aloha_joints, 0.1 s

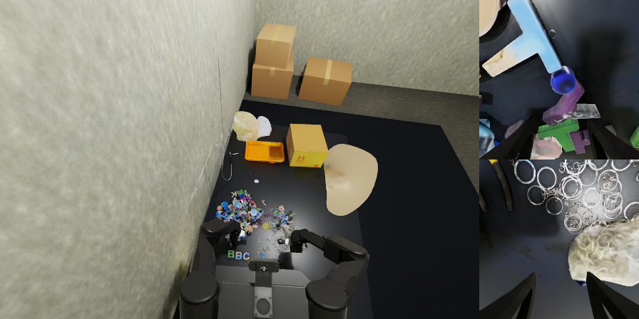R joints -44 40 88 -76 -31 36 52, 346 -254 108, -1 -9 -100, 100 -1 -1, 53. L joints 49 -8 -110 33 42 -32 -35, 411 127 13, -1 8 -100, -100 -6 0, 52. Camera -53 69 1472, 62 3 -79, 5 -100 0
[0.851, -0.131, -1.923, 0.583, 0.737, -0.554, -0.613, 0.52, -0.775, 0.700, 1.534, -1.322, -0.535, 0.635, 0.903, 0.53]

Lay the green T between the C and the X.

[0.852, -0.141, -1.921, 0.583, 0.739, -0.553, -0.616, 0.53, -0.775, 0.700, 1.534, -1.322, -0.535, 0.635, 0.903, 0.53]
